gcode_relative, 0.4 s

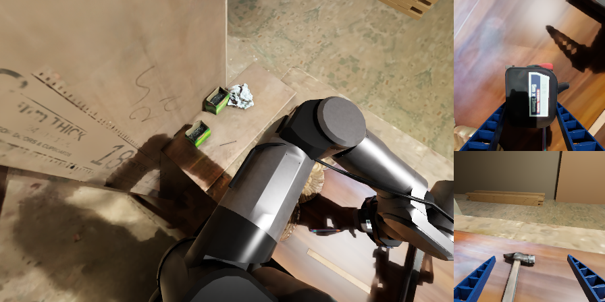R 432 -322 168, 92 24 -30, 25 -97 0, 101. L 333 -80 105, 12 -19 -97, -76 -65 4, 65. Camera 86 258 726, 23 18 -96, 64 -77 0

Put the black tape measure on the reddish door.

T2 G91 G1 X0.7 Y-16.6 Z-19.1 A0.0 B0.0 C0.0 S24.6
